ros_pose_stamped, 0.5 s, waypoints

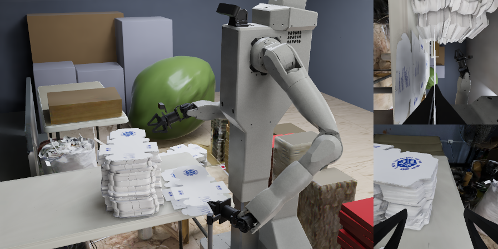R 449 -254 260, 94 -1 -34, 0 -100 2, 89. L 334 269 72, 37 -93 -1, 1 0 100, 2. Camera 969 1695 1009, -32 -88 -34, -94 35 0
right_pose: {position: {x: 0.4486, y: -0.2544, z: 0.2600}, orientation: {x: 0.817, y: 0.005, z: 0.576, w: 0.008}}
right_gripper: {position: 0.0892}
left_pose: {position: {x: 0.3337, y: 0.2688, z: 0.0723}, orientation: {x: 0.697, y: 0.135, z: 0.129, w: 0.692}}
left_gripper: {position: 0.0020}

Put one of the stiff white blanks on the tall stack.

right_pose: {position: {x: 0.4486, y: -0.2543, z: 0.2599}, orientation: {x: 0.817, y: 0.004, z: 0.576, w: 0.007}}
left_pose: {position: {x: 0.3365, y: 0.2704, z: 0.2581}, orientation: {x: 0.696, y: 0.135, z: 0.129, w: 0.694}}
left_gripper: {position: 0.0000}
